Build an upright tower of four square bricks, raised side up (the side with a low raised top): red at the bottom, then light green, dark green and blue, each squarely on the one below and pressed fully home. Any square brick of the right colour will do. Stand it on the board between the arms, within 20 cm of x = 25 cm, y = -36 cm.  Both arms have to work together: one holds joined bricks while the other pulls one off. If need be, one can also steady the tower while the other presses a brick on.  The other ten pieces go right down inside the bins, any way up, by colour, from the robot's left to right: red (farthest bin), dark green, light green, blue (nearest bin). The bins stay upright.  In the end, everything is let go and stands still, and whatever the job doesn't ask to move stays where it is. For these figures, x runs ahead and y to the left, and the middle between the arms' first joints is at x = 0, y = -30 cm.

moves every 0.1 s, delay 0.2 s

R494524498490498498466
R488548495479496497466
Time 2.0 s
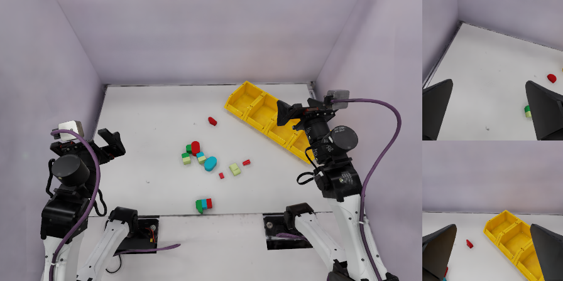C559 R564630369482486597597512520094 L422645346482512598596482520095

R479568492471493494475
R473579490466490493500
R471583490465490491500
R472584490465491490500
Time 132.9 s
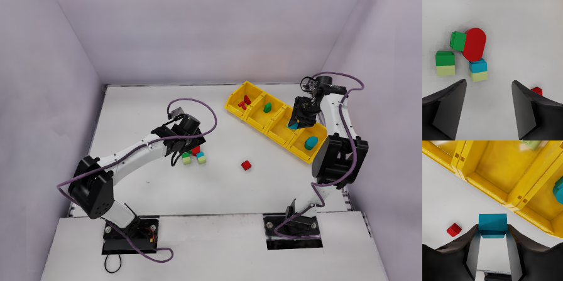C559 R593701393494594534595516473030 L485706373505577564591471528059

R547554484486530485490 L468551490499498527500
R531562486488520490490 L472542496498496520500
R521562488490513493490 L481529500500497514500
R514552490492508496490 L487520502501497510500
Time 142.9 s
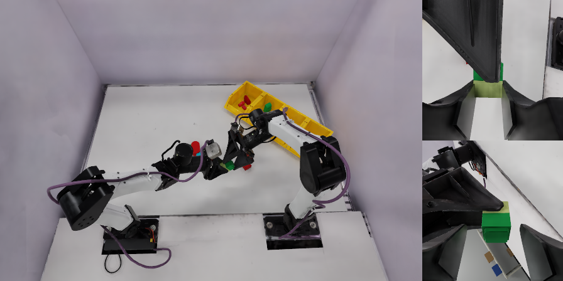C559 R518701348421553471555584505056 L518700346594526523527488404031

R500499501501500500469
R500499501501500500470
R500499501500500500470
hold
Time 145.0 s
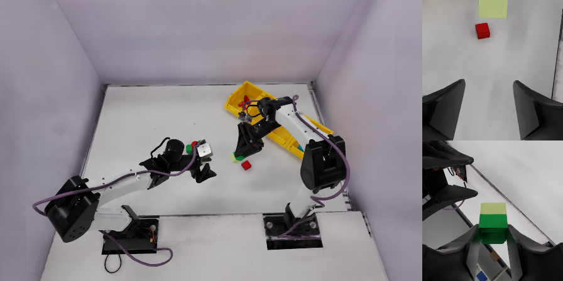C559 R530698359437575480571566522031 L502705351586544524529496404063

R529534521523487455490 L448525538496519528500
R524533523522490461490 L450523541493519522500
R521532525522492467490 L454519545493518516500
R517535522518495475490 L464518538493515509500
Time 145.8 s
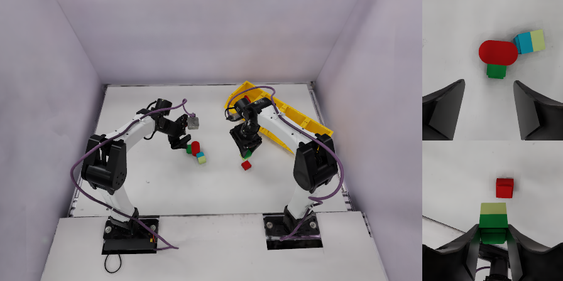C559 R539714366490599504585506553031 L476719384565576510514502401064

R508536500500500492490 L502503491496505496500
R508528499500501493490 L501501491496504496500
R507521499500501494490 L501502491496504496500
R506516499500500495490 L501501491495503496500
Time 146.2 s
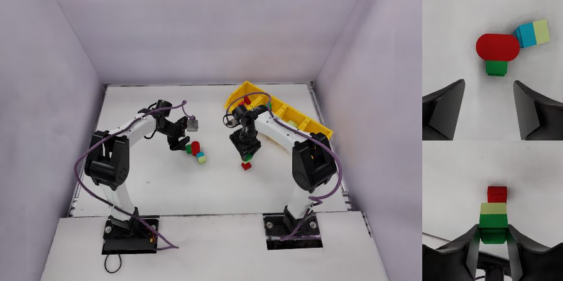C559 R540720366493600505585503553031 L476721384565576509512502401064

R506514498499500495490 L501502490495503496500
R506513497499500494490 L500502491495502497500
R506513496499500494490 L500501493497502498500
R506512496499501495490 L501500495
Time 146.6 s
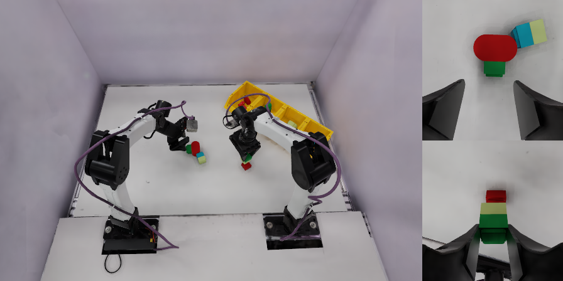C559 R540721366494600506585502553031 L476721383567574506510499400064

R504508498499501497490 L501500497
R503504500
hold
hold
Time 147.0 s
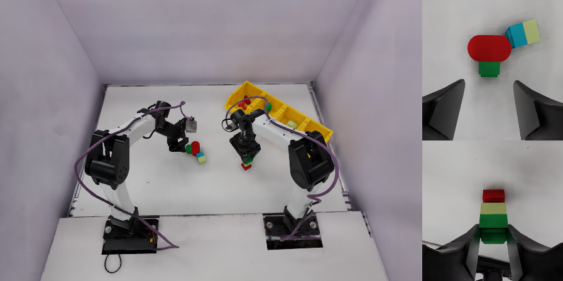C559 R541724365498600505585499553031 L476721382568574504509498400064

hold
hold
hold
R500496500
R500493500
R500495500
R499497501
R499499501
R499500501
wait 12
R500497499
R501493498
R501495498
R501497499
R500499499
R500500499
hold
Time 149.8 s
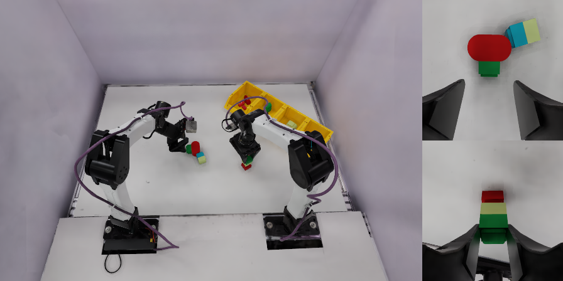C559 R541724366498600505585499553031 L476721382567574504509498400064

hold
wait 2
L505510504
L511520507502500499500
L511527506
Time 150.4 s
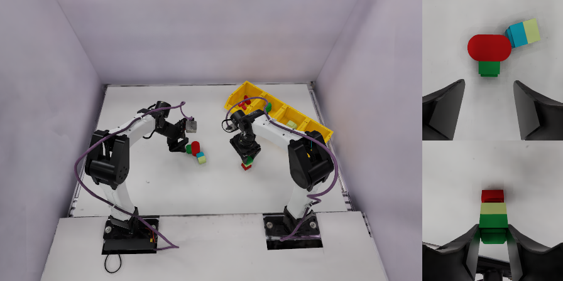C559 R542725365498600505585499553031 L476721382567574505509498400064

L510533502
R499498501 L506529501499500500500
L503524501499500500500
L502516502
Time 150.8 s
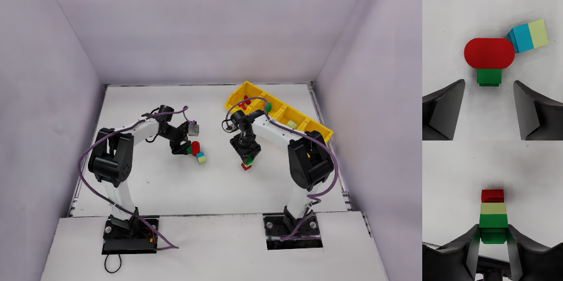C559 R542725365498600505585499553031 L478729382568574504508498400064

L502510501
R501503500499500499490 L502506501
R501507499498500499490 L501505501
R501510498497500498490 L501505500
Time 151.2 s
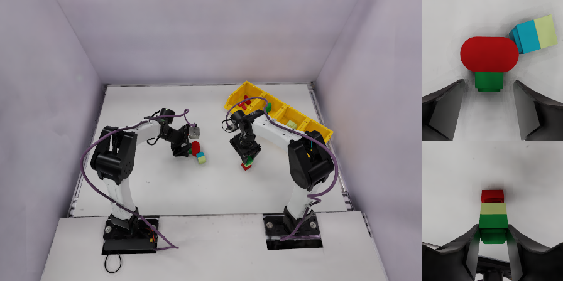C559 R541725365498600505585499553031 L479732382568573505508499400064

R502513497496500497490 L501505499
R502515496495500497490 L501504499498500501460
R503518496493500496490 L501503499499500500460
R502517496494500497490 L501501500499500500460
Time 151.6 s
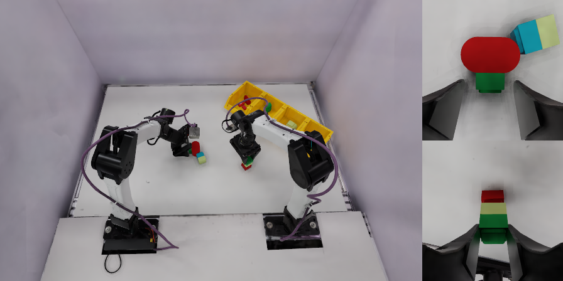C559 R541725365498600505585499553031 L479733382568574504508498400052

R502514496495500497490 L501499500500500500469
R502510497496500497490 L501499500500500500470
R502510498496500497490 L501499500500500500470
R502510498496500498490
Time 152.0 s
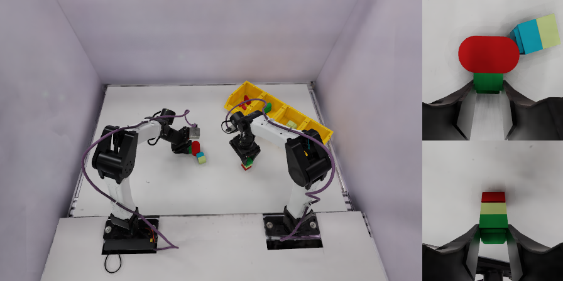C559 R542727365499600502585499553031 L479733382567574504508498400031

R502510498496500498490
R502508498497500498490
R501507497497500498490
R501507497497500498490
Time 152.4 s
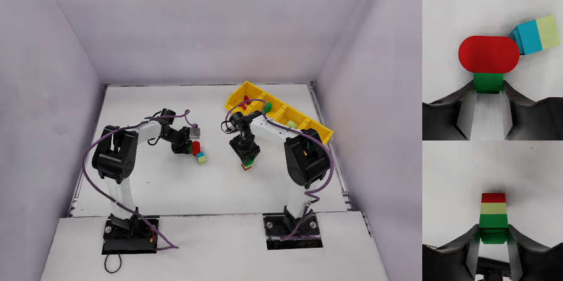C559 R542728365500600502585499553031 L479733382567574504508498400031

R502507497497500498490
R502507498497500498490
R502507498497500498490
R502507498497500498490
R502507497
R502507497
R501507497
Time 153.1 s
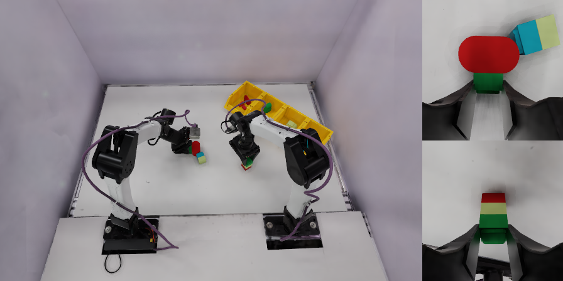C559 R542728365500600501585499553031 L479733382567574504508498400031

R501507497
R501503499499500499490
R501500501500500500490
R501500501500500500522
R500500500500500500522
R500500500500500500521
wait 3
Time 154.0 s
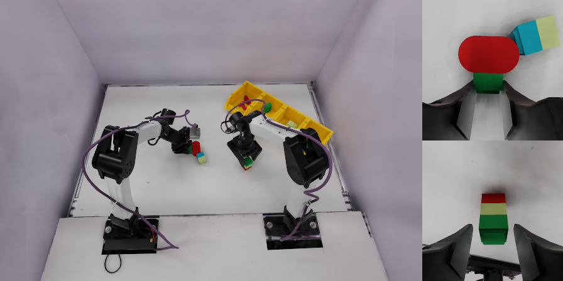C559 R542728365500600501585499553052 L479733382567574504508498400031

hold
R494481499499500505500 L504480505502500497490
R488463499497500509500 L508460510504500494490
R474445521502503521516 L514437527515499486490
R462432542508506532516 L520418541525499478490
R456431559512508541511 L522419545532501471490
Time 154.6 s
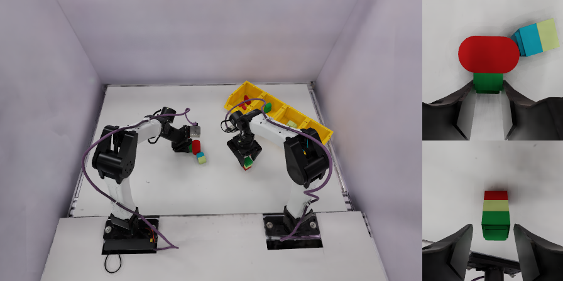C559 R539723366495600500585504552056 L480728385568573506509500400031

R453433565513507545500 L522426550536503467490
R449436567514504547500 L519440548536505468490
R445438570515501548500 L517452541535508470490
R448444570516498545500 L517459537533510473490
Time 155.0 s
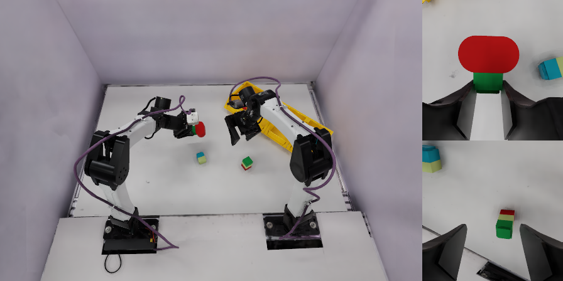C559 R529704385460590515584530545067 L485711398583550524513525404031

R451444570517496542500 L516467536532511476490
R455454560516495533500 L512477530527510481490
R457463551515495526500 L508481525523510485490
R462476532511495518500 L505481519519508489490
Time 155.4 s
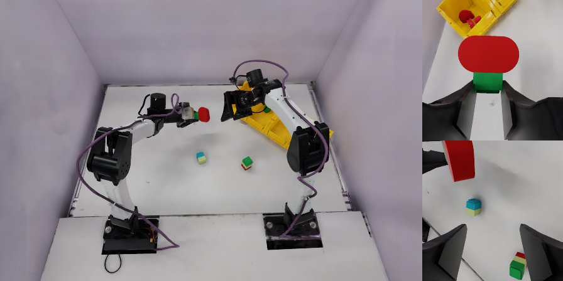C559 R516694407430567526569553549067 L490705410593523528515547413031

R467485520508495513500 L503480517517506491490
R474485510506495509500 L501479513514504494490
R479482506506495507500 L500481508511503495490
R485479505507496507500 L498484505508502497490
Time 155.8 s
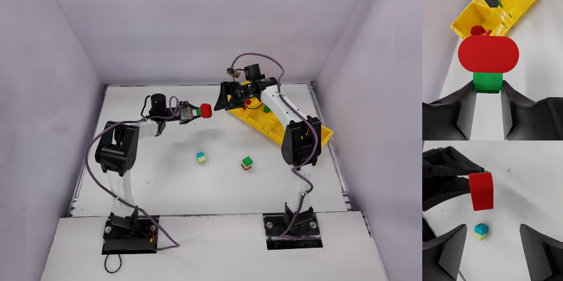C559 R509695412425560526564558551067 L492703414596514526514554417031

R489478505507497506500 L497488504507502497490
R490480504506497506500 L496490503506501498490
R490481503506497505500 L496491503505501498490
R491482502505497505500 L496493503504501499490
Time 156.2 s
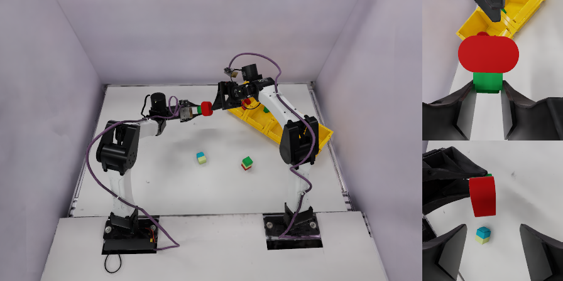C559 R508694413423559526562558552067 L492701414596511525514557419031

R493486502505498503500 L498495502503501499490
R495491500503498502500 L500497501
R498495499
R500497499
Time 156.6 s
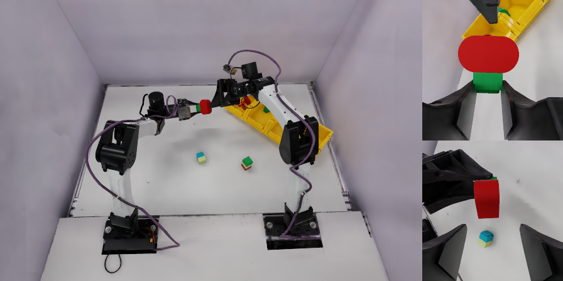C559 R506691414421555527559558556067 L491699415597509524514559421031

R501498500 L500502500
R502499500 L500502500
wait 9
R492503503500499500500
R483506506500498501500
R478510508
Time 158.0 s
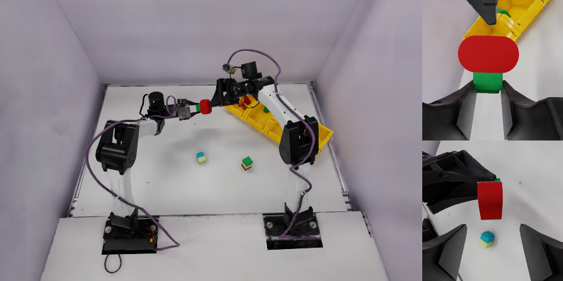C559 R506690414420554527559558556067 L491700415597509524514559421031

R475522507
R477531505496499499500
R480531506496500499500
R487523507
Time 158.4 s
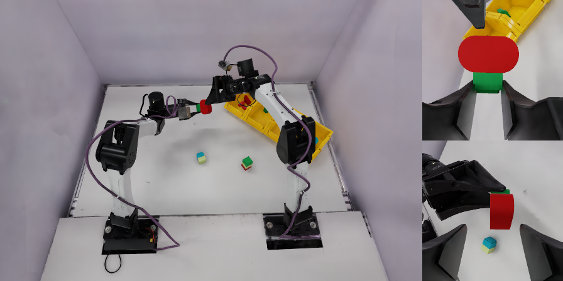C559 R500689415419553525556558560067 L491700415597509524514559421031

R491516508
R495513508
R496513508
R496514507
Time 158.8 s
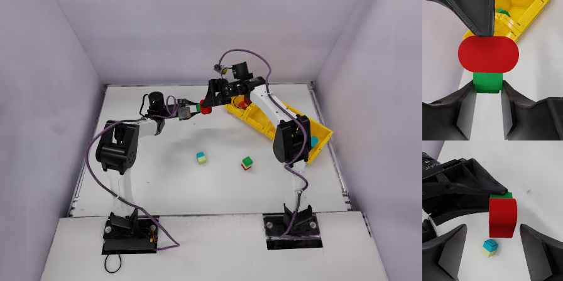C559 R497691415418552524555558560067 L491700415597509524514559421031

R496515507498502499500
R497514506498502499460
R498511503498501499460
R499505501499501499460
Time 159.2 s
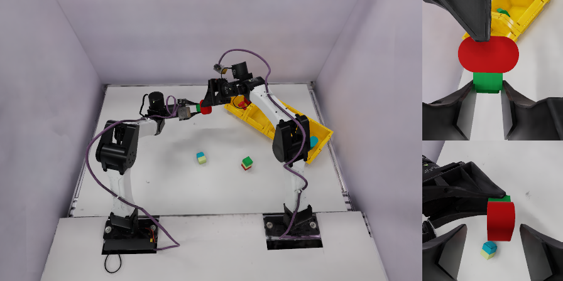C559 R497694416419553524556559559056 L491700415597509524514559420031

R499499499500500500469
R499499499501500500469
R499499499501500500470
R504496498
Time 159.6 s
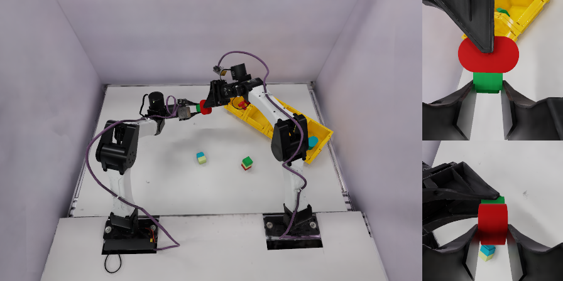C559 R497695416419554525557559557031 L491700415597510524514559420031

R509493496
R514490494
R520486492
R525483490
R528480488
R526480489 L498499501
R523481490 L496500503
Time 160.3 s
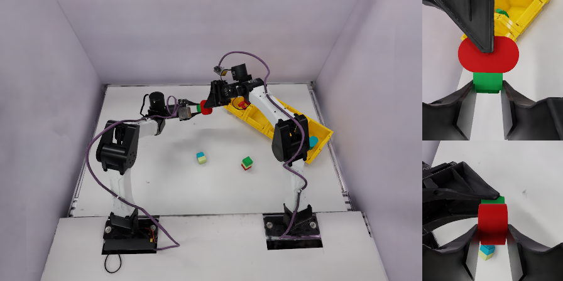C559 R498695416420554525557559557031 L493700414597509523513559420031

R521482492 L494501504
R520483492 L494502504
R520483493 L494502504
R520483493 L494502504
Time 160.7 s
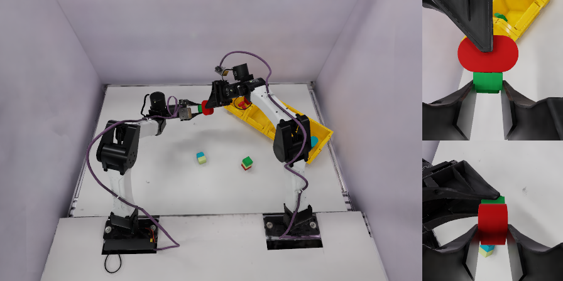C559 R499694415420554524557558558031 L493699414597509522512560421031

R518484494 L494502505499497501490
R512487495 L496501503
R497496494 L506500496
R487508493498496501490 L512498492501504500490
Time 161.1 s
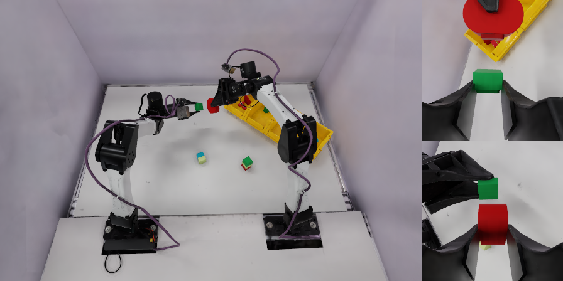C559 R508688416421554529559557557031 L488700417595510528517558421031

R486513494497497500490 L512497492501504499490
R490512498497498500490 L510497493501503499490
R495510502 L505497496
R499509505 L501497498
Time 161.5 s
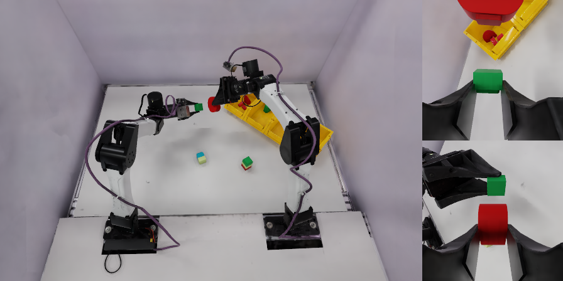C559 R505687413419553525556558559031 L491701416596510526515558420031

R501508506 L499497499
R501504505 L500497499
R501499504 L500498499
R501495504 L500499498
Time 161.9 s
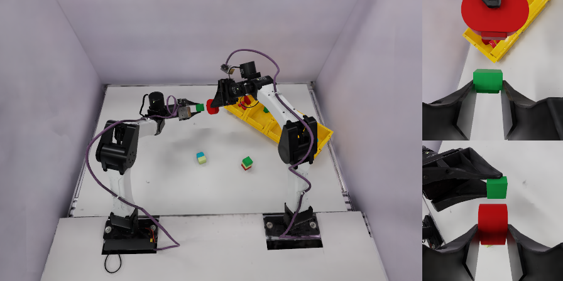C559 R504691413419554523556559558031 L491700416596510526515559421031

R501495503 L500500498
R500495503 L500501498
R500495503 L500502498
R500495502 L499502498
